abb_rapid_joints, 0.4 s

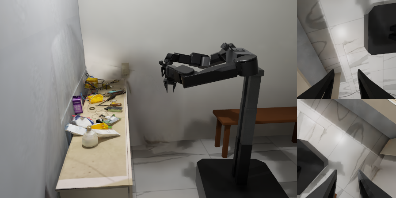R joints -45 58 32 -78 -72 36 77, 600 -396 163, 34 30 -89, 67 -74 0, 36. L joints 76 3 -84 62 74 -32 -89, 566 -113 120, 0 0 -100, -99 12 0, 42. Torso joints 60. Base. Camera 703 1889 787, 1 -94 -34, -100 -1 0
T_ROB_R: MoveAbsJ [-44.7,58.0,31.5,-77.5,-72.4,36.0,77.3], vmax, fine, tool0;
T_ROB_R: g_MoveTo 36.2;
T_ROB_L: MoveAbsJ [75.5,3.2,-84.4,62.4,73.5,-32.0,-88.7], vmax, fine, tool0;
T_ROB_L: g_MoveTo 41.8;
Set_torso [60.2];
Set_base [0.0,0.0,0.0];

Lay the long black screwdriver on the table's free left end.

T_ROB_R: g_MoveTo 35.8;
T_ROB_L: g_MoveTo 41.2;
Set_base [19.2,6.8,-0.8];
